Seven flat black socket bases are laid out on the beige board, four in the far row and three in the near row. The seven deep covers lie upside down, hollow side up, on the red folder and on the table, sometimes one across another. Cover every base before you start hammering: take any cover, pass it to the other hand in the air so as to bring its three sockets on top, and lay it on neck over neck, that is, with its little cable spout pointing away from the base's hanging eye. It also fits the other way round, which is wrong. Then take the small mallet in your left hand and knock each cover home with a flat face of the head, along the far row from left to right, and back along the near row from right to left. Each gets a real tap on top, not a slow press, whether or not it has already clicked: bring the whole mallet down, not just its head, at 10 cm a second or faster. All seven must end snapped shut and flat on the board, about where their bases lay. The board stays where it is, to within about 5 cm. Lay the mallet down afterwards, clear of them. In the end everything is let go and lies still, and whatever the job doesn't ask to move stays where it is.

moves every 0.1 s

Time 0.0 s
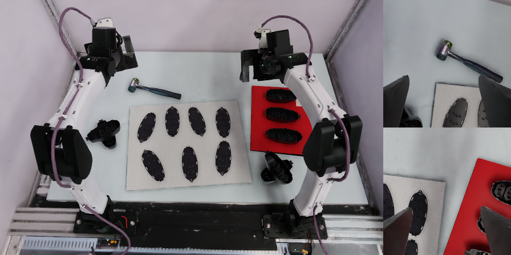C561 R554691409477573564597512521090 L435679417490557581598490519089

R506506499498493497479
R511512499497486493479
R521518499496474487485
R528520499496465483500
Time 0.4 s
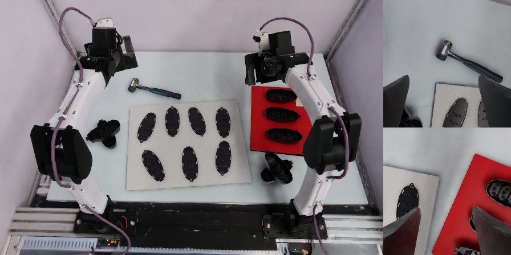C561 R558696408476578558595506532069 L435679417490557581598490519089

R535518502497456480500
R538515502497449478500
R541515503497446477500
R543519502496444477500
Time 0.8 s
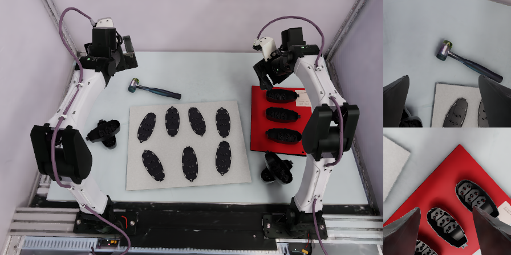C561 R572702411472586543574490567069 L435679417490557581598490519089

R545522500494445476500
R547522500493445475500
R543522502495449477500
R540521503496453479500
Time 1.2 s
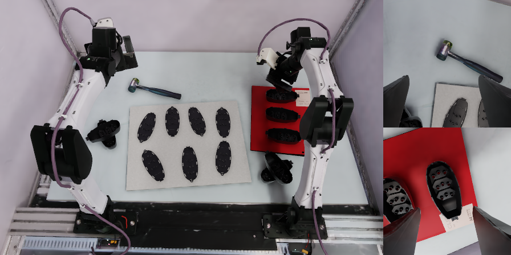C561 R586710415476593526532482593069 L435679417490557581598490519089

R531526503497464484500
R524528505499474488500
R513521500498484493500
R506513496498492497500
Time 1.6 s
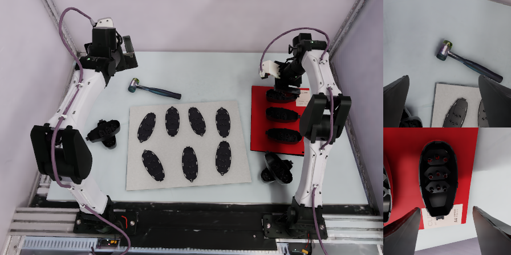C561 R592717416481596519507482598069 L435679417490557581598490519089

R502506497498496499500
R502504497
R502501498
R502501498
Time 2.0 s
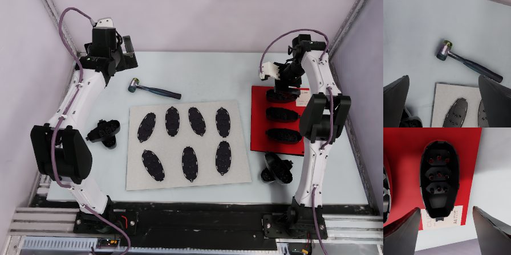C561 R592718416481597518505483598069 L435679417490557581598490519089

R502501498
R502501498
R502501498
R502499499
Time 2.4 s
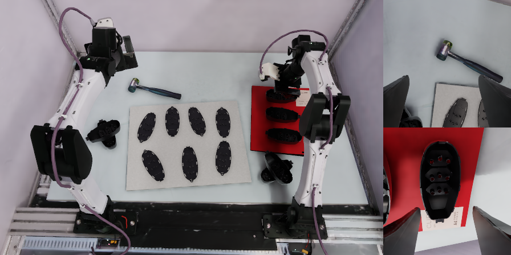C561 R593719416481597517505483598069 L435679417490557581598490519089

R501497500
R501497500
R500498500
hold
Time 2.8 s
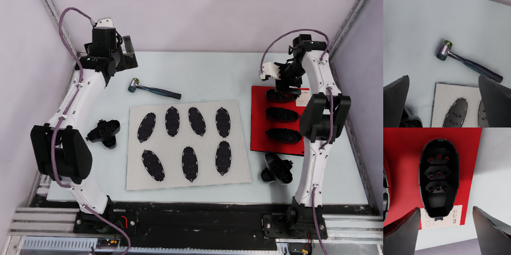C561 R593718416481597518504483598069 L435679417490557581598490519089

hold
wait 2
R503502500501503500500
R506504500501505499500
R509508500501506498500
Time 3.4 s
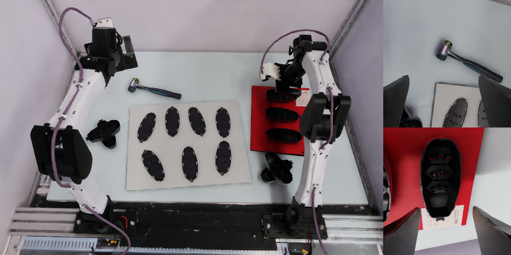C561 R594719416481597517505484599069 L435679417490557581598490519089

R511512499501507497500
R510515500502506497500
R509516501503505498500
R506515502504504499500
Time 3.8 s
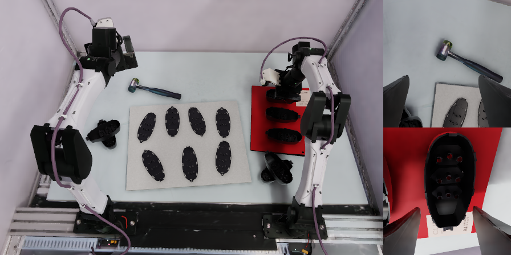C561 R596727414483598514508487599069 L435679417490557581598490519089

R504513504504503499500
R503506503504502499500
R502501502504502499500
R501498501503502499500
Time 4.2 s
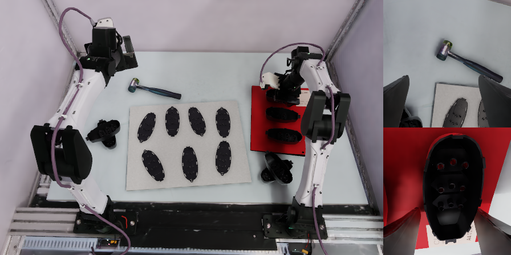C561 R597732414484598514509487599069 L435679417490557581598490519089

R501496500503502499500
R501492501503502499500
R501492501503502499500
R501492501503502499500
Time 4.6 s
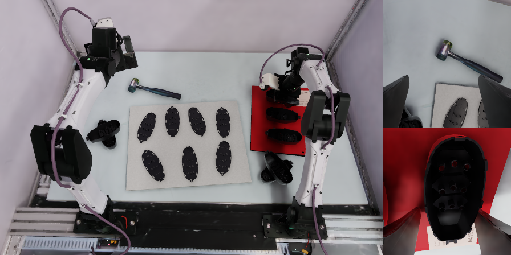C561 R597732414484598514509487599069 L435679417490557581598490519089

R501492501503502499500
R501491501503501499500
R501491501
R500492501
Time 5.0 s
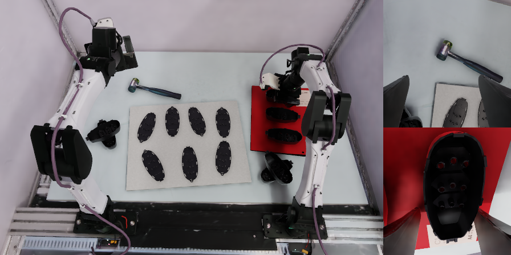C561 R597731414485598516509485598069 L435679417490557581598490519089

R500495501
R499498500
hold
hold
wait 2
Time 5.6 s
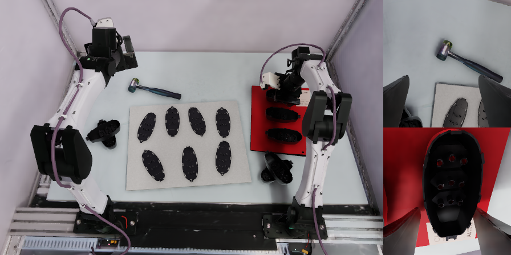C561 R597730414485597517510485598069 L435679417490557581598490519089

R499499500500500500460 L509503495498502495500
R499499500500500500460 L517505489497504490500
R499499500500500500460 L532507485496508482500
R499500500500500500460 L544507482496511475500
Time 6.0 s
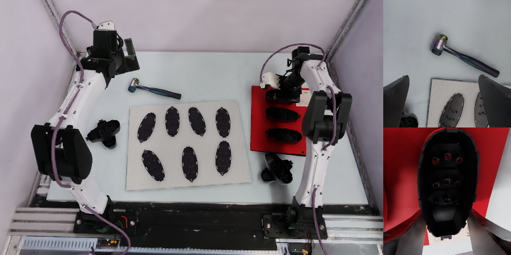C561 R597730414485597517510484598052 L438683415496561579597484517089

R499485497499501501460 L559498480498515465500
R498471493498501501460 L571487478501518458500
R488463493496504506490 L580481473502521451500
R478459495495507510490 L586477471502523447500
